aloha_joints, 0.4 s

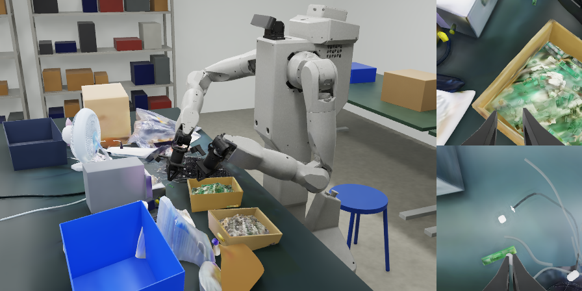R joints -64 -48 100 102 -127 -13 -59, 533 -155 35, 33 -2 -95, -8 -100 0, 3. L joints -4 7 -5 -119 -58 44 93, 464 106 140, 27 -50 -82, -87 -49 1, 24. Camera 966 1699 892, -32 -88 -34, -94 34 0
[-0.066, 0.128, -0.079, -2.073, -1.007, 0.772, 1.615, 0.27, -1.108, -0.830, 1.744, 1.787, -2.211, -0.219, -1.031, 0.04]

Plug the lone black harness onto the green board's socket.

[-0.066, 0.128, -0.079, -2.073, -1.007, 0.772, 1.615, 0.28, -1.106, -0.825, 1.747, 1.775, -2.210, -0.227, -1.028, 0.00]
